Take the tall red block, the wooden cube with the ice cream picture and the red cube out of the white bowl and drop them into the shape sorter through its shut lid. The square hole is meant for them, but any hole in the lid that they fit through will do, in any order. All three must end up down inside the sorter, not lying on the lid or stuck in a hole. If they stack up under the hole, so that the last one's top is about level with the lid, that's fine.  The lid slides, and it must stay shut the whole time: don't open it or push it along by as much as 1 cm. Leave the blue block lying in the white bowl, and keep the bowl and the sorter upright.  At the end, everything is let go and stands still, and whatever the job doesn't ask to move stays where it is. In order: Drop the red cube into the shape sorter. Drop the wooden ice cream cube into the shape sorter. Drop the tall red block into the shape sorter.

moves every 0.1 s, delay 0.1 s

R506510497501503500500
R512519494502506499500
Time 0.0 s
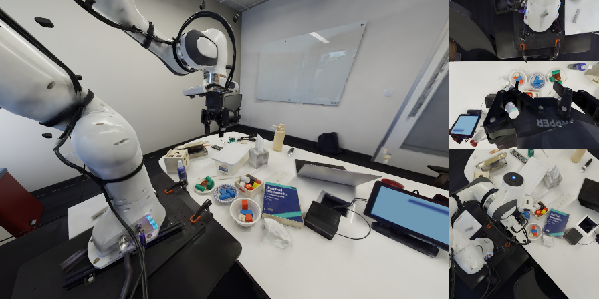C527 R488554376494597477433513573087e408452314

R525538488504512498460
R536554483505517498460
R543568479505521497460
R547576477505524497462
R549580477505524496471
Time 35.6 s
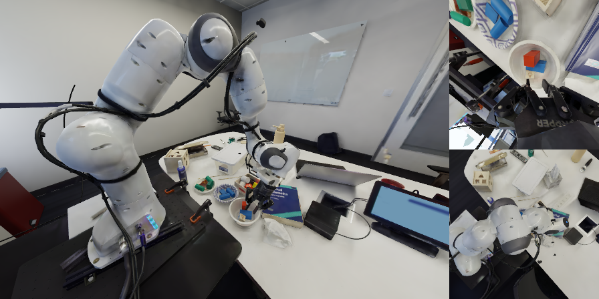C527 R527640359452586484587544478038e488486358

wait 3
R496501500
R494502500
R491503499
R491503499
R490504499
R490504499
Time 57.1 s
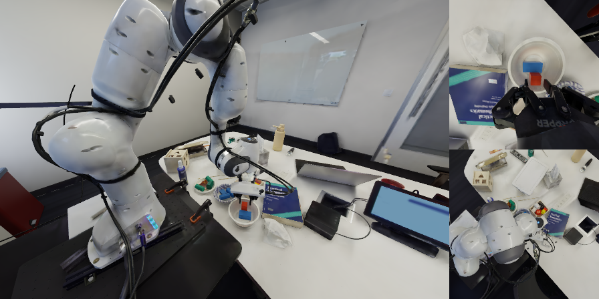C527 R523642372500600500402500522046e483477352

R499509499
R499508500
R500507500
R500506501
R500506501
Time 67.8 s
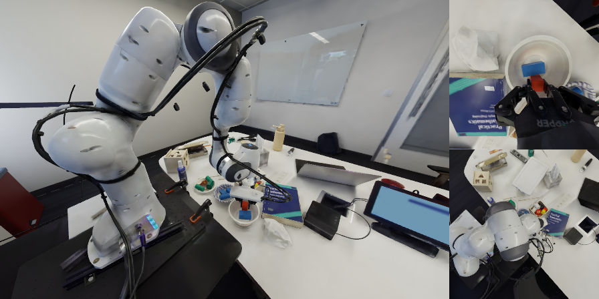C527 R524648372499600500404500529032e487482353

R500500500500500500471
R500500500500500500471
R500500500500500500471
hold
R497492500
R494485500
R494467500
R494450500
R490428502500499500490
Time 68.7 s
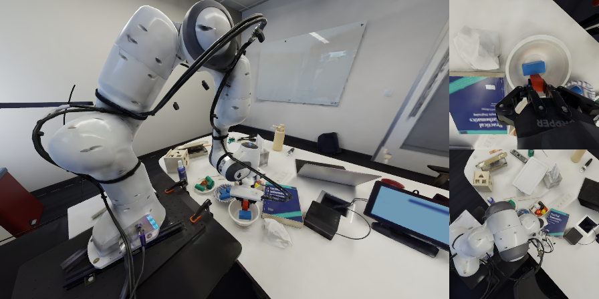C527 R524646372500600500404500529029e485480352

R485412502499498502490
R472405510499497502490
R461404516498497502490
R445416527498496502490
R434429535498496502490
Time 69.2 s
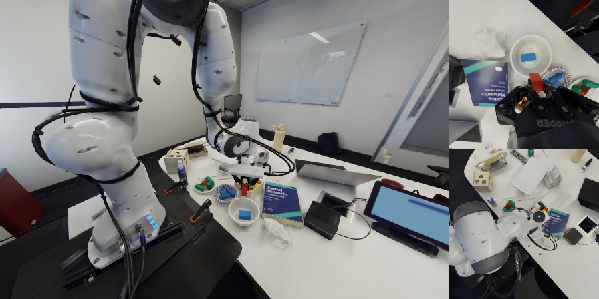C527 R522620380501600501403501525029e468462346

R426445541498496502490
R423457545498497502490
R423469546498497502490
R425476547498497501490
R427483547497497501490
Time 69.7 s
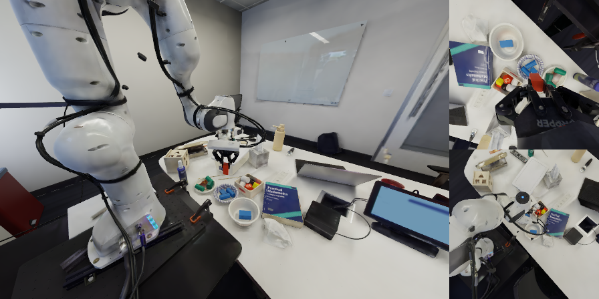C527 R497604400500600500402500519029e444452345

R429487547497497501490
R430491548497497501490
R432493550497497501490
R434494552497497501490
R436496554497497501490
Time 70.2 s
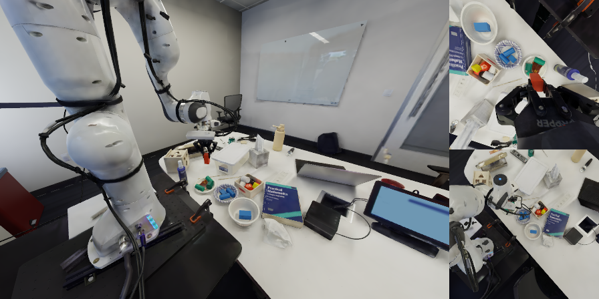C527 R469600421501600500401501514029e436451349

R437499555496496502490
R438502556496496502490
R438503558496496502490
R438504559496496502490
R438506560496496501490
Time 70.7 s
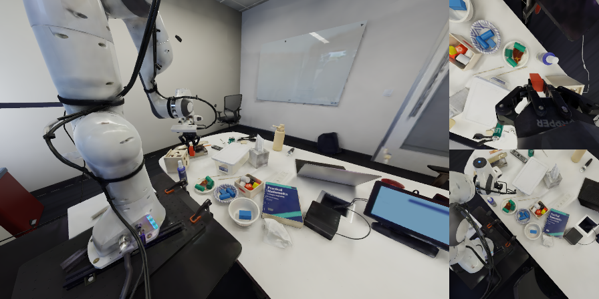C527 R444599442500600500400500508029e436454357

R439506560495496501490
R440509560495497501490
R442510560495497500490
R454518552496498500490
R464525543496498499490
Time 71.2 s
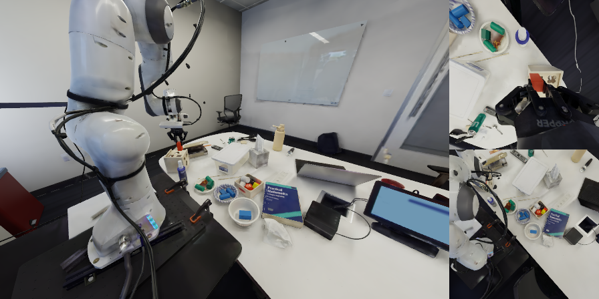C527 R417600463499600499400499503029e438462373

R483530527496499499490
R496531515496500499490
R505524506497500499490
R508515503
R507507503
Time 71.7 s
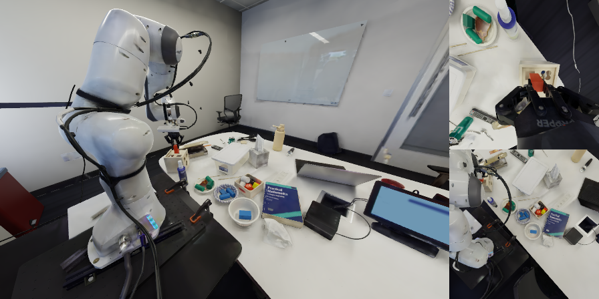C527 R409611471498600496400498502029e439471385

R505502503
R504500503
R503500503
R504500503
R504500503
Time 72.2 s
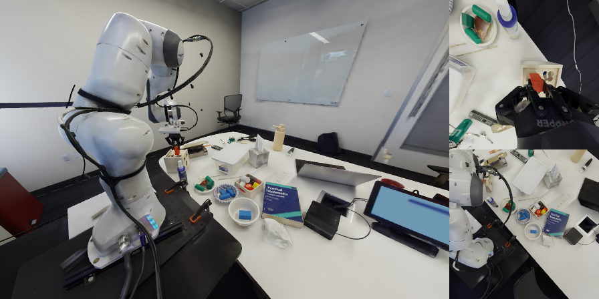C527 R410613471498600495400498502029e439473387

R504500502
R504500502
R504499502
R504499502
R504498502
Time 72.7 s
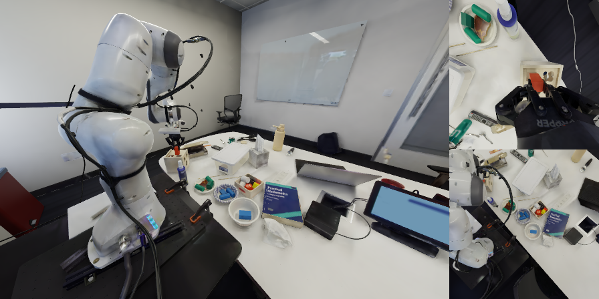C527 R410614471498600495400498502029e440474387

R504498502
R503498502
R502498501
hold
hold
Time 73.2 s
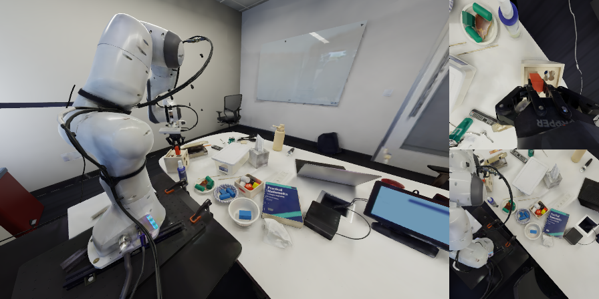C527 R410614472499600496400499501029e439474387

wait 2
R501502499501500499490
R501505498502500498490
R500507498504500498490
R499507498503500499490
R498506496
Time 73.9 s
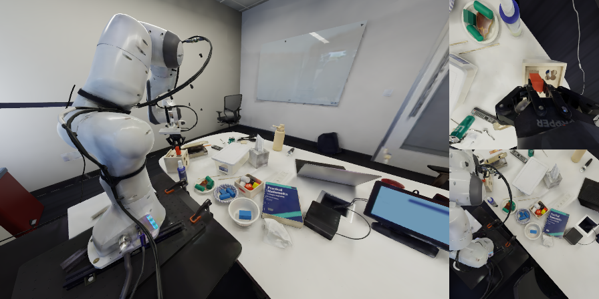C527 R411615473501600498400501501029e439474388

R499504496
R499504497
R499504497
R499504497
R498505497
R498505497
R498505497
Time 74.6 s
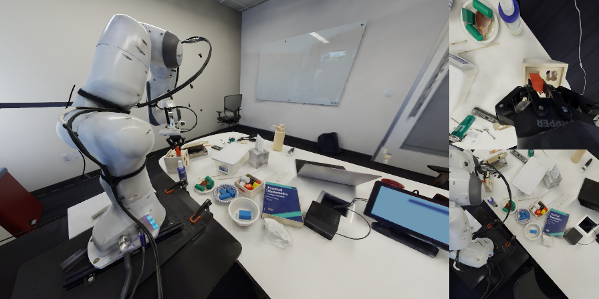C527 R411616472502600499400502501029e438474388

R499504498
R499503498
R499503498
R499503498
R499503498
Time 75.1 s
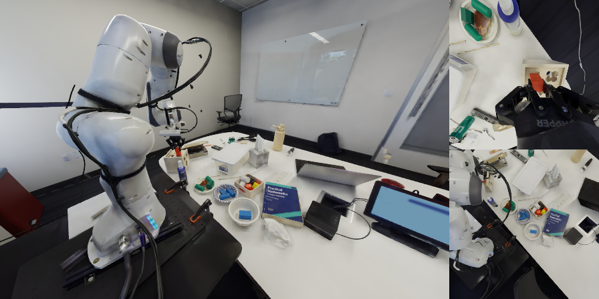C527 R411617472501600499400502501029e438474388

R499503499
R500502500
R500502500
hold
R500502500
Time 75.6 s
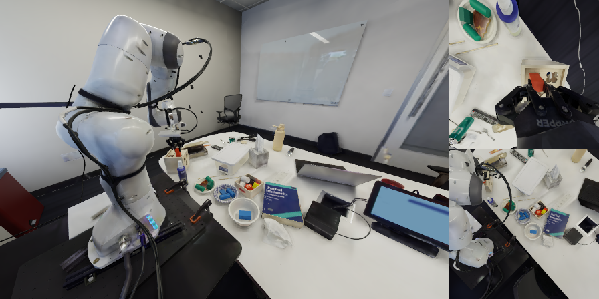C527 R411618472501600499400501501029e438475389

hold
R500502501
hold
R500503501
R500504501
R500505501
R500505501
